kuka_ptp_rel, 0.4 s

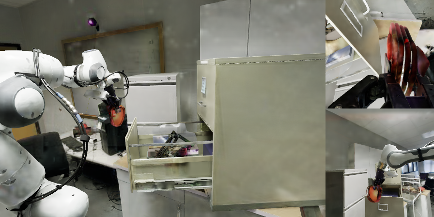R joints 16 -25 7 -121 -1 121 18, 482 204 520, 42 12 -90, -12 99 7, 25. Camera -177 -554 752, 81 53 -24, 54 -84 -5

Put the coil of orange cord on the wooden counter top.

PTP_REL {A1 1.89, A2 2.28, A3 -0.23, A4 -4.68, A5 1.37, A6 4.55, A7 -5.94}
GRIP(0.0)
